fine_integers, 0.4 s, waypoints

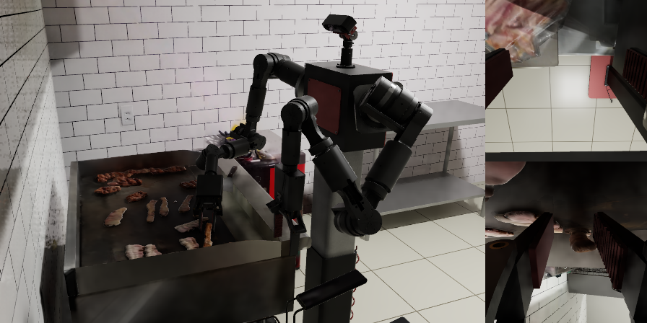R 491 100 26, 32 83 -46, -93 36 0, 34. L 376 464 135, 2 -1 -100, 1 -100 1, 86. Camera 845 1408 756, -32 -88 -34, -94 35 0
49138,9979,2620,-12055,17620,7348,3422,37612,46386,13537,31342,116,279,8560

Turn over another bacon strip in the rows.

49796,10325,5357,-15300,14582,5310,4018,37453,46267,13364,31318,132,292,8560
